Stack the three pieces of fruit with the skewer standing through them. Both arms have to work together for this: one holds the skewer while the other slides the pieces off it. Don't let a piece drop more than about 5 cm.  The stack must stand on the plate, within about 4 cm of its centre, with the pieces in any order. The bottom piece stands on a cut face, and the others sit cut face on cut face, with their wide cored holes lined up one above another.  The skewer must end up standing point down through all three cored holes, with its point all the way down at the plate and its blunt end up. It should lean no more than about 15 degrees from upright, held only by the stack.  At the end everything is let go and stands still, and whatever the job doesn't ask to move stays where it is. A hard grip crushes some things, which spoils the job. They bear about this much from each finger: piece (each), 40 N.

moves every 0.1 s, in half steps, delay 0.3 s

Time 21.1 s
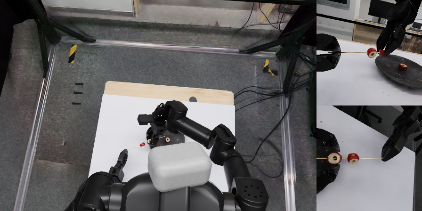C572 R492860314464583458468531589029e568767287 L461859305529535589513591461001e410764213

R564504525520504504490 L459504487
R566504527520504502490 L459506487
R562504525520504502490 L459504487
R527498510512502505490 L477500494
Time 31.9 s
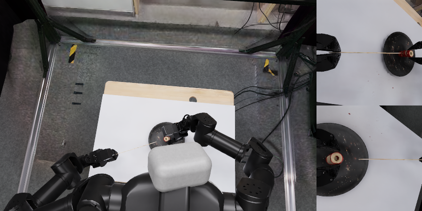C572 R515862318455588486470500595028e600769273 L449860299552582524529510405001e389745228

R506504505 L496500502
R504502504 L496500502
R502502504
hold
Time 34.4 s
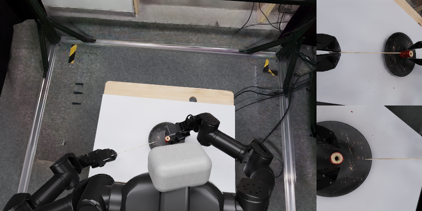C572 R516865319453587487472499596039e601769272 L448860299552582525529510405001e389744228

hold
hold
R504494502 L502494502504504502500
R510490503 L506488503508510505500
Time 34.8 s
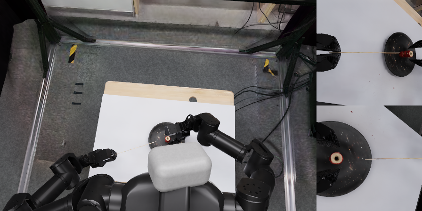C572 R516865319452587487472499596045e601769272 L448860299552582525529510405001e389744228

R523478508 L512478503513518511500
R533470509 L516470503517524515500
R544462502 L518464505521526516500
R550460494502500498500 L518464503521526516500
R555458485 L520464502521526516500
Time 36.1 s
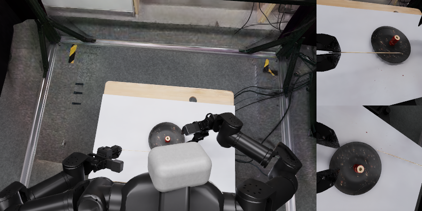C572 R538848316454588487472499596045e621758264 L457845303542584534483544412001e383733236

R527480490500498498500 L549466510521528516500
R509490491 L549466508519526514500
R502496498e499506492 L547466510519526516500
Re498508494 L547466510521526516500
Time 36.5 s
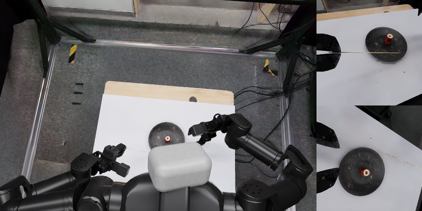C572 R546842313455588487472500596045e627753261 L463839305538584539464552423001e383733240

R496502498 L549466510521526514500
L547468510519526514500
L547466514519524514500
L545464514521524516500
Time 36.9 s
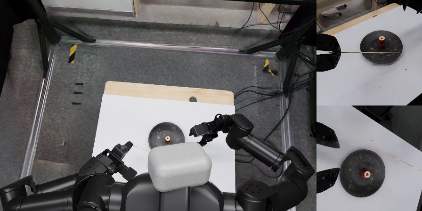C572 R547841312456589486471500596045e628753260 L472832307536582544443557440001e384738241

L547464514521526516500
L547466514521526514500
L545464516523526514500
L545464514521526516500
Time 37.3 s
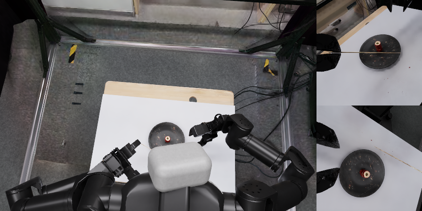C572 R546841312456589486471500596045e627753260 L481825310534580550427556461001e387745240

L545464516521526516500
L548462518523526514500
L545462516523526516500
L545462516521526516500
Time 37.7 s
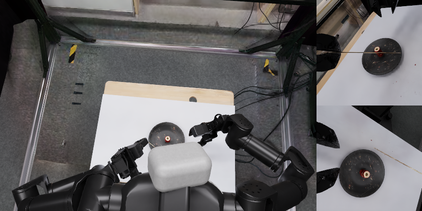C572 R546841312456589486471500596045e627753260 L490819312535576555415550485001e390751241

L548460518521526514500
L546464520523526516500
L544468518523526516500
L543474516523526516500
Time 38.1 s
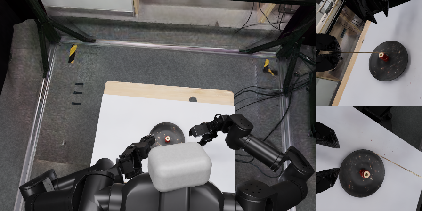C572 R546841312456589486471500596045e627753260 L498812315537572559409540509001e394757245

L542480517523526516500
L539484515521526514500
L535486513519522512500
L525490510515514509500
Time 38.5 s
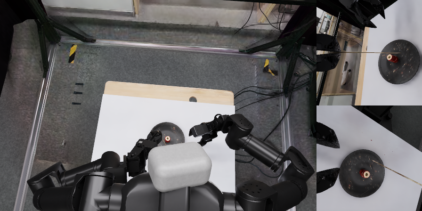C572 R546841312456589486471500596045e627753260 L507807318541567563409525532001e398762251

L521492508513512507500
L519494506511514509500
L519492506509512507500
L517492509508510505500
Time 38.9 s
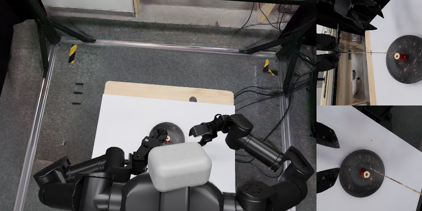C572 R546841312456589486471500596045e627753260 L513804320544563564413513547001e402765257

L513494507508508505500
L512496505508508505500
L516494505508508505500
L512496505504506504500
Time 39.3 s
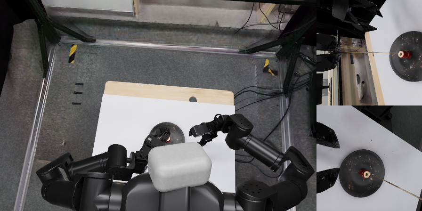C572 R546841312456589486471500596045e627753260 L516803321546561565416505555001e404766260

L506496503
hold
hold
hold
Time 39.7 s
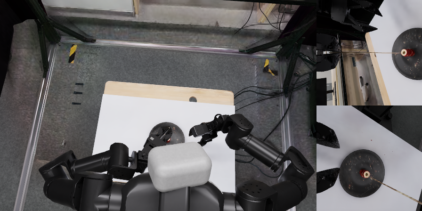C572 R546841312456589486471500596045e627753260 L518803321547560565419500559001e405767262

L502504498
L502510496
L502512494
L502514494
L502516496
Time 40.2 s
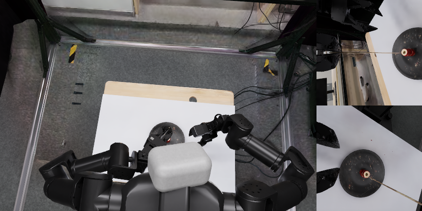C572 R546841312456589486471500596045e627753260 L518803321547560565419500559001e405767262

L500518496
L500518498
L500518498
L500520498
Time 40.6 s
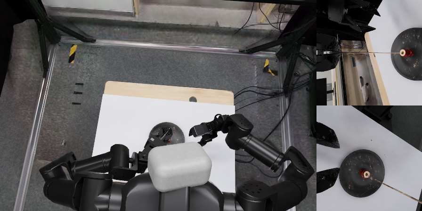C572 R546841312456589486471500596045e627753260 L518805321547559565419500559001e405767261

L500520496
L500518498
L500518498
L498518498
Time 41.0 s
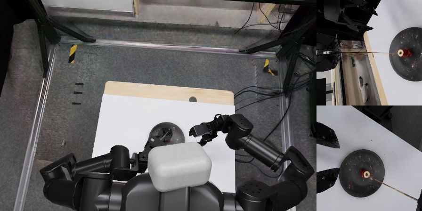C572 R546841312456589486471500596045e627753260 L518808321547559565419500559001e405768260

L500516496
L500516498
L500516498
L500516498
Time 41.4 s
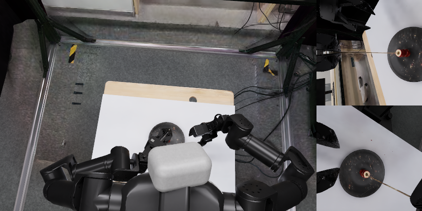C572 R546841312456589486471500596045e627753260 L518811321547560565419500559001e405768259

L500518496
L500518498
L500518496
L502516498
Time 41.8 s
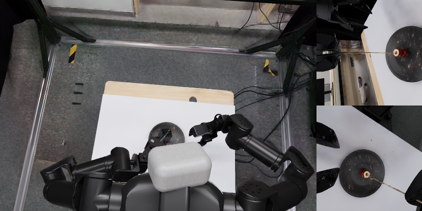C572 R546841312456589486471500596045e627753260 L518814321547560565419500559001e405768259

L502518498
L502518498
L500518496
L500514496
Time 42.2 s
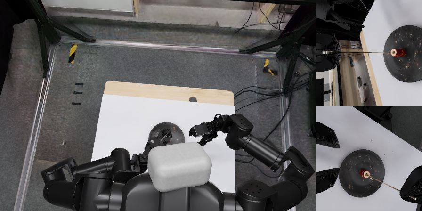C572 R546841312456589486471500596045e627753260 L518817321547560565419500559001e406768258

L500508498
hold
hold
hold
